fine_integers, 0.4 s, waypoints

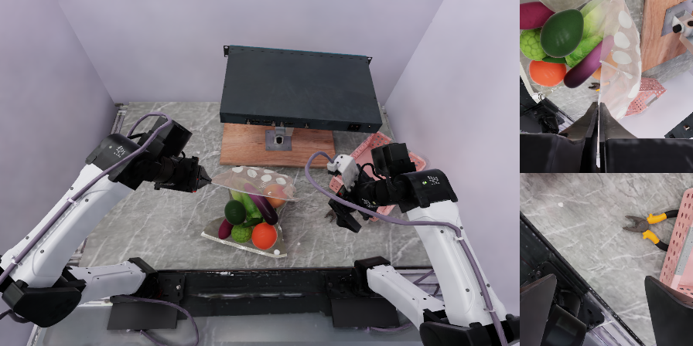R 158 -241 205, 30 39 -87, 78 -62 -1, 87. L 212 126 268, 37 -20 -91, 90 -17 41, 2. Camera -122 9 855, 52 -3 -86, -2 -100 2
15848,-24075,20503,-25517,-12320,-6674,8651,21194,12610,26768,21256,17113,2377,182

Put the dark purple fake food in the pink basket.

15847,-24074,20501,-25497,-12315,-6673,8762,27873,8115,29260,21399,16403,3405,1344
